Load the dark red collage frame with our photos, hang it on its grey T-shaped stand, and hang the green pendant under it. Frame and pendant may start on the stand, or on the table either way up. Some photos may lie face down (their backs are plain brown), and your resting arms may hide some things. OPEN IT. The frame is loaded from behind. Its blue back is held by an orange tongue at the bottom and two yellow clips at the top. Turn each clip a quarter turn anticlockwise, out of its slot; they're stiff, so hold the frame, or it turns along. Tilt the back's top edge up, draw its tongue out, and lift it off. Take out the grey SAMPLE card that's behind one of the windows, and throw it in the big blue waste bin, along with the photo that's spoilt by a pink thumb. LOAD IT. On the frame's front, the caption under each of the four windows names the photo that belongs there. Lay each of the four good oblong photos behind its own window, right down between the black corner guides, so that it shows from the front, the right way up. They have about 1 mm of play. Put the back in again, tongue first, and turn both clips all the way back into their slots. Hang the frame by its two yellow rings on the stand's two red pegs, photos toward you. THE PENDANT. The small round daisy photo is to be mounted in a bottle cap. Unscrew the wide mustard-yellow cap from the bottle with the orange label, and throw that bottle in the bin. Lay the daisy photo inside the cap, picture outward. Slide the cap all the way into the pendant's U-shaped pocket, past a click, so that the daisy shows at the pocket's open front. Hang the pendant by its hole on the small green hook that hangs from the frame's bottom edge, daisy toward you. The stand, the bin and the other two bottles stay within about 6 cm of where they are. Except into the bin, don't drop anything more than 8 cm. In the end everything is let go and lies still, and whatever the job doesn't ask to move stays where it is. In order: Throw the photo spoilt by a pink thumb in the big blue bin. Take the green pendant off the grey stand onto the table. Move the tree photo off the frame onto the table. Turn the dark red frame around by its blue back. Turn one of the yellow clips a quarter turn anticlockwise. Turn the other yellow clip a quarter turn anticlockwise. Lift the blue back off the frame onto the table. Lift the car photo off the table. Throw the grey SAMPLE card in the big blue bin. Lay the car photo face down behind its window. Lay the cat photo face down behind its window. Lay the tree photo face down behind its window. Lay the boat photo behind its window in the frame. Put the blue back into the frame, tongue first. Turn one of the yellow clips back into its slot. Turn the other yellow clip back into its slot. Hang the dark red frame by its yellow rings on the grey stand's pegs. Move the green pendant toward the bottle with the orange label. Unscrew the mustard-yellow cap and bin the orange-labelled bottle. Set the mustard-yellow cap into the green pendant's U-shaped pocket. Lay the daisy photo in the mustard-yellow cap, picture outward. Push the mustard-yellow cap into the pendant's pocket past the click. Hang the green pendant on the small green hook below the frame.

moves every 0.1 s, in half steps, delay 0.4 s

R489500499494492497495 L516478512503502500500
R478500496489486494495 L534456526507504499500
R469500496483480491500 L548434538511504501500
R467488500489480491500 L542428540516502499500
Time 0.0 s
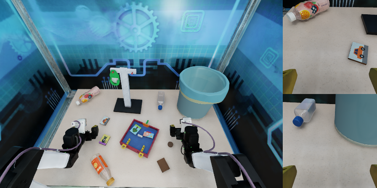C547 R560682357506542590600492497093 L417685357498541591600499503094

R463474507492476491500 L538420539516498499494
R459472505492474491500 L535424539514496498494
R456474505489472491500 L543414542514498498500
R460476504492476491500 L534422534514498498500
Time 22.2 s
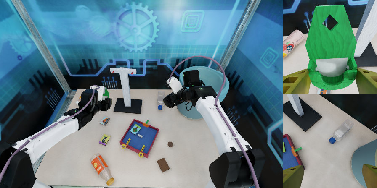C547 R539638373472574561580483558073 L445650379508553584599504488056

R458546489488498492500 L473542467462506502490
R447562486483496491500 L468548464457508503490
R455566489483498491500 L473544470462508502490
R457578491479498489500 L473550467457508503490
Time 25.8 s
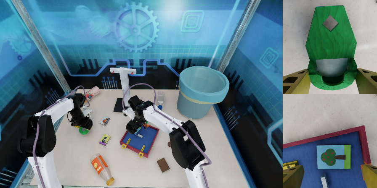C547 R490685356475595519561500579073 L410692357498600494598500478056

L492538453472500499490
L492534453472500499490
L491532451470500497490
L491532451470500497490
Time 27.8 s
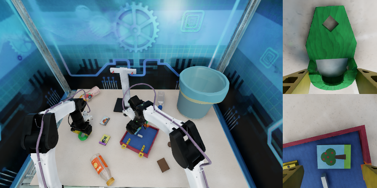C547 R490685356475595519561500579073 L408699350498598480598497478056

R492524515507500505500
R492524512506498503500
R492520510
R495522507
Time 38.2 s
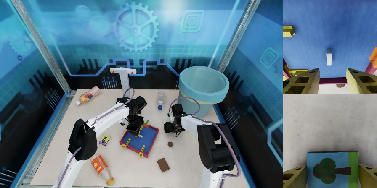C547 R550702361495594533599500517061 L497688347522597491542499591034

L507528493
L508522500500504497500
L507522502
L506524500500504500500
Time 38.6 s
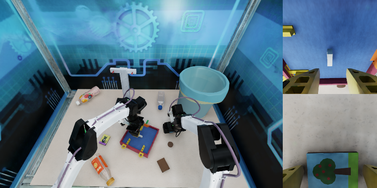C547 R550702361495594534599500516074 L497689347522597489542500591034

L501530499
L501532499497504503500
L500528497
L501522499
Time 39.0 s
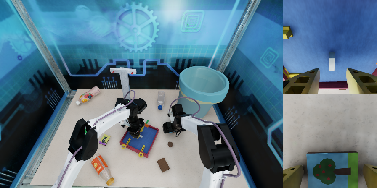C547 R550702361495594534599500516075 L498691346523597489543501590034

L503512500
L503508500
L503508500
L503508500
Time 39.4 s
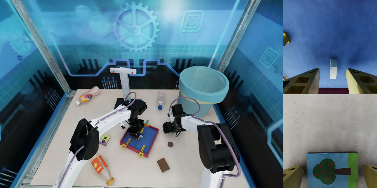C547 R550702361495594534599500516075 L498695346521597487543503590034

L501508501
L500508500
L500506500
hold
hold
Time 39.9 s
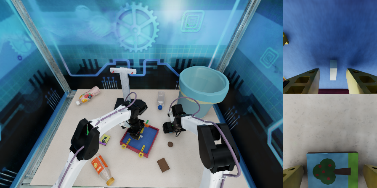C547 R550702361495594534599500516075 L498695346522597487543502590034

R500492503 L499502499500500500466
R500486506503500500500 L499502499500500500466
R500478506506500500500 L499500499500500500487
R500472508507500502500 L499500499500500500494
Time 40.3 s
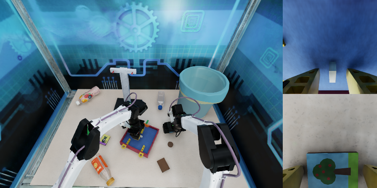C547 R550702361495594534599500516075 L498696346522597487544502590034

R500464508507500502500 L499500499500500500494
R500458508507500502500 L499500499500500500494
R500452508507500502500
R500446508508500500500
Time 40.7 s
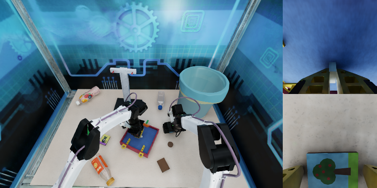C547 R550702361495594534599500516075 L498696346522597487544502590008

R498440513510498502500
R495434518513498502500
R495432524515498502500
R493434528518498502500
R493436528518498502500
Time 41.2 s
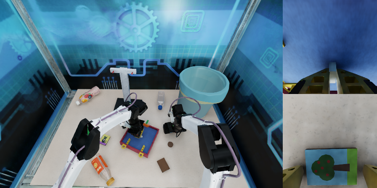C547 R550702359495595531599500516075 L498696346522597487544502590008

R493440531518498502500
R493440531518498502500
R493440531518498502500
R493442531518498502500
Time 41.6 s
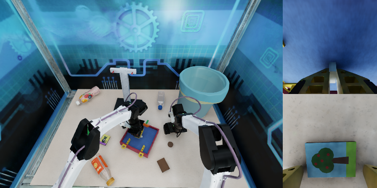C547 R551701358496596529599500516075 L498696346522597487544502590008

R493450528518498502500
R495468518513498502500
R495490510
R495500507
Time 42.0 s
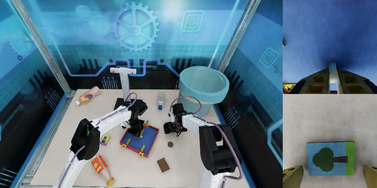C547 R550698359495595531599500516075 L498696346522597487544502590008

R494502505
R497502506
R497502506
R497502506
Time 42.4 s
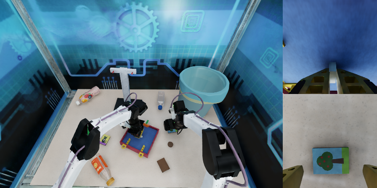C547 R550694361495593535599499516075 L498696346522597487544502590008

R496502504
R497504503
R499504501
R500504500
R500504497
R500506497
R494488476508490506500 L500492500
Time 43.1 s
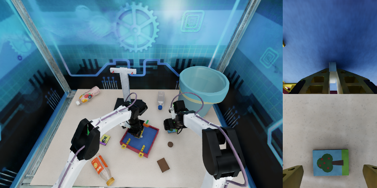C547 R550693362495593537599499516075 L498696346522597487544502590008

R488472451521480514500 L501482501503500497494
R481458428529470520500 L501466501
R478438428536466524500 L501450501504500496494
R475432442541464528500 L501426501505504493494
R472438442542462529500 L501400499505510493494
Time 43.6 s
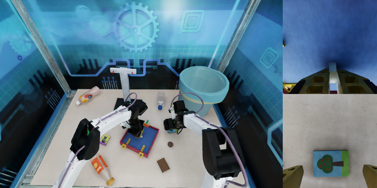C547 R550693361493592538598500517075 L498696346522597487544502590008

R469444436540460529500 L500396494506526486494
R467444433540458529500 L498406489507538481494
R464440430540458529500 L491426478502546479494
R463440429540456529500 L490424477503550476494
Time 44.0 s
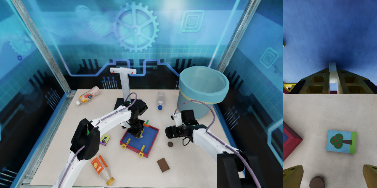C547 R548685347476582552594507533075 L498694346522597487546502589008

R461442424540456529500 L490420477506552473494
R462444422540454529500 L488416481507552472494
R460446417540454529500 L487414482510552469494
R459444416538452530500 L487410482510552467494
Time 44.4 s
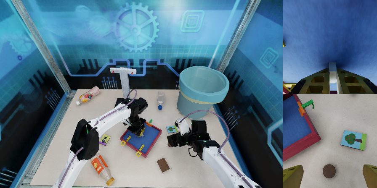C547 R546677338460569560587510547075 L500690344525595484561497579008

R458448411537452529500 L487408480512552465494
R457450404534452531500 L490408480513552464494
R456456397531450531500 L488410478513550464494
R456460394528450531500 L491410478513550461494
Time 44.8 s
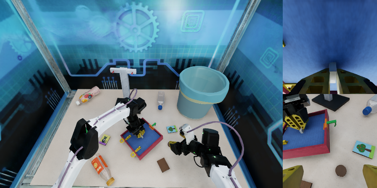C547 R543668328442550564577508563075 L499688342529593477579490561008

R462476419516460526500 L491410478515548460494
R469494442503470521500 L491410478516548458494
R477508459496480517500 L491410478516546458494
R484512471491488514500 L494408481519546456494
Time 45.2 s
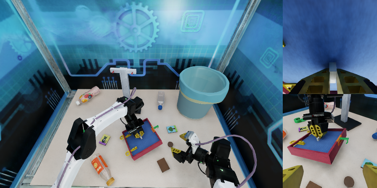C547 R541658318427529561564499577075 L499685340535589472589477539008

R489512475491492511500 L494408481518546454494
R490516480488494511500 L494410481519546453494
R492514483490496509500 L494408481521544452494
R495508488493496507500 L493410477521544452494
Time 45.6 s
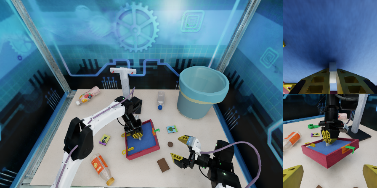C547 R538654313419520554555495584075 L498683337540585467592463516008

R497502494 L494408478522542450494
L498406480524542449494
L498406480525540447494
L498406480525538447494
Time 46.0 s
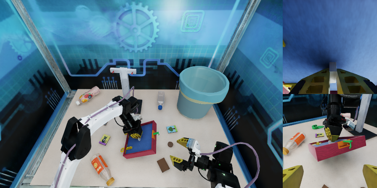C547 R536656310416519551552501585075 L497680334546580462584447490008

L497408481527538446494
L499406484528536445494
L499408484530536443494
L501408486531536442494
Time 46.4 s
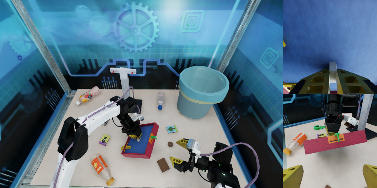C547 R536656309416518550551502586075 L497677331551575457569435469008

L501406486533534441494
L502406487533532438494
L502406487533530438494
L505406490536530438494
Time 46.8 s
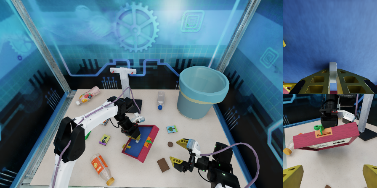C547 R536656309416518550551502586075 L496674329556570455552428453008

L506406492536528438494
L505408490536526438494
L505412493530518446494
L503412494531516448494
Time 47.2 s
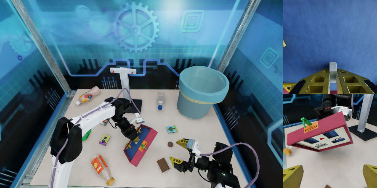C547 R536656309416518550551502586075 L495671326561563451528426439008

L504410496532516446494
L504412496530514449494
L506416500522508459494
L506422503516504467494
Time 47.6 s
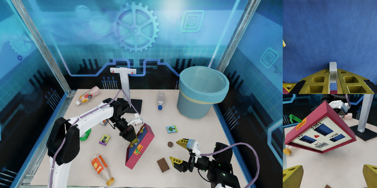C547 R536656309416518550551502586075 L495669324565557450506430429008

L504426504511500474494
L503428503508498476494
L501428504507498478494
L501428504507496478494
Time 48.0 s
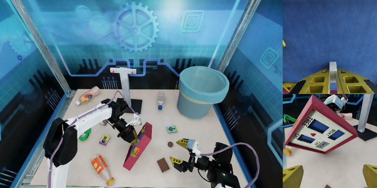C547 R536656309416518550551502586075 L495667323568553450491438422008

L503434503505498479494
L504448502504498486494
L504472499500500492494
L504490502
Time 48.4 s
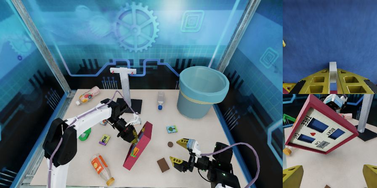C547 R536656310416518550551502586075 L495665323569552450489439421008

hold
hold
L499504499
L497508497
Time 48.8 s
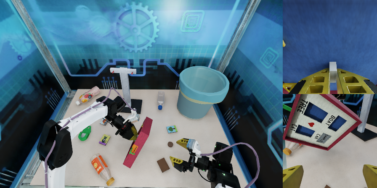C547 R536656310416518550551502586075 L496658323574547452485442420008

L497508497
L499508499
L500508500
L500508500
